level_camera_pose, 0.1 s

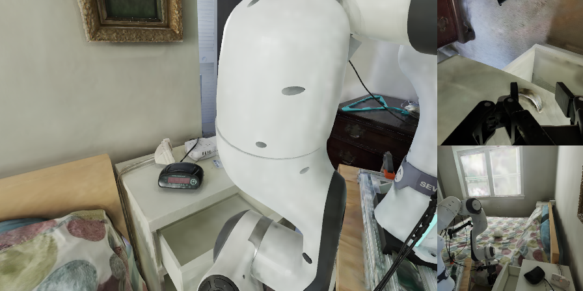R 104 586 398, 30 74 60, -65 62 -44, 48. Camera 633, 0 44 90, 100 0 0
R526646349530574560435562456048

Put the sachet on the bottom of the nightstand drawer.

R525625348521587544426544449047
